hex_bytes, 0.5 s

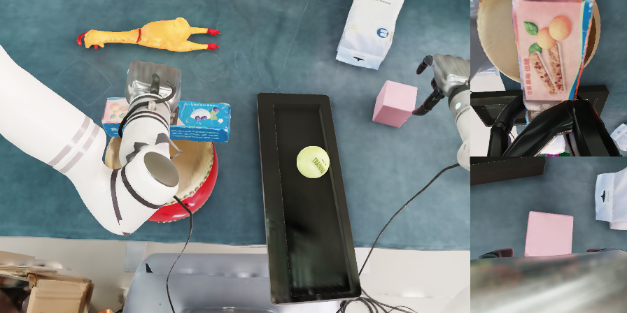R 389 762 536, -47 86 22, 21 -13 97, 89, tips -21 73 136, -30 150 143, -31 76 88, -43 82 70, -59 83 58. L -120 639 397, 26 97 -1, 4 0 100, 46, tips 26 89 122, 48 128 140, 41 79 87, 54 83 72, 65 79 56. Camera 863, 0 89 45, 100 0 0

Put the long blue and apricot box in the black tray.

8008008008008008001C87FE7F48068008008008008008008008008008008008005877478F08B37FCAACB27800800800800800800800800800800800800800800800
